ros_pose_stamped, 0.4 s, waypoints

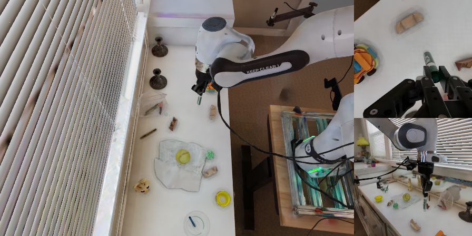R 524 -177 181, 1 2 -100, 55 83 3, 18. Camera 580 365 989, 4 -45 -89, -100 -9 0
pose: {position: {x: 0.5235, y: -0.1765, z: 0.1808}, orientation: {x: 0.290, y: 0.957, z: 0.013, w: 0.002}}
gripper: {position: 0.0181}

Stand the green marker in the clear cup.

pose: {position: {x: 0.5193, y: -0.0359, z: 0.2255}, orientation: {x: 0.266, y: 0.964, z: -0.001, w: 0.002}}
gripper: {position: 0.0000}
